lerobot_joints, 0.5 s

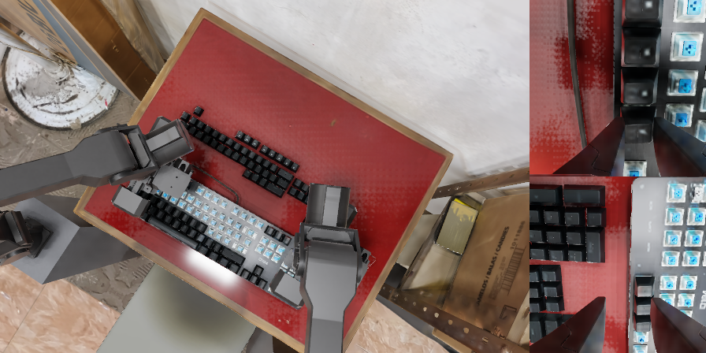R joints 25 99 83 -71 0 113, 295 -171 124, 4 3 -100, -100 -2 -4, 23. L joints -32 99 64 -51 -1 55, 265 150 44, 7 -1 -100, -100 -6 -7, 12. Camera 292 -84 890, 8 6 -99, 53 -85 0
{"right_j1.pos": 24.5, "right_j2.pos": 99.2, "right_j3.pos": 82.8, "right_j4.pos": -70.9, "right_j5.pos": -0.4, "right_j6.pos": 113.5, "right_grip.pos": 26, "left_j1.pos": -32.3, "left_j2.pos": 98.5, "left_j3.pos": 63.6, "left_j4.pos": -51.2, "left_j5.pos": -1.4, "left_j6.pos": 54.6, "left_grip.pos": 14}

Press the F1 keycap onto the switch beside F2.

{"right_j1.pos": 24.5, "right_j2.pos": 99.2, "right_j3.pos": 82.8, "right_j4.pos": -70.9, "right_j5.pos": -0.4, "right_j6.pos": 113.5, "right_grip.pos": 26, "left_j1.pos": -32.5, "left_j2.pos": 99.2, "left_j3.pos": 62.8, "left_j4.pos": -50.2, "left_j5.pos": -1.6, "left_j6.pos": 54.5, "left_grip.pos": 28}
